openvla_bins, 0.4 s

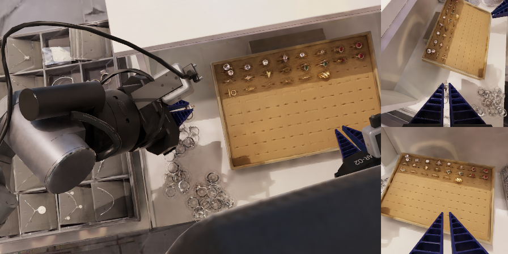R 254 8 792, -33 -59 74, 90 -43 6, 12. L -6 -31 767, 63 -17 76, 46 87 -18, 10. Camera 875, 0 -23 -97

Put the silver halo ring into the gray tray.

122 131 130 125 129 123 28 85 123 122 106 133 101 0
